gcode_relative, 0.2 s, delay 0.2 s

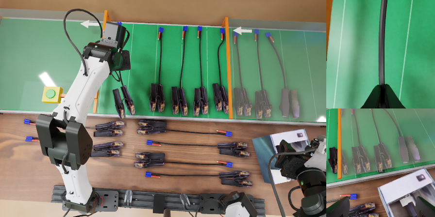R 193 -370 281, 75 -16 -64, -21 -98 0, 67. L 510 171 118, 38 8 -92, 12 -99 -3, 6. Camera 145 3 858, 25 -1 -97, 3 -100 2

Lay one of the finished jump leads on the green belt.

T1 G91 G1 X0.0 Y0.0 Z0.0 A0.0 B0.0 C0.0 S66.5
T2 G91 G1 X4.3 Y-1.6 Z-10.8 A0.0 B0.3 C-1.1 S0.0
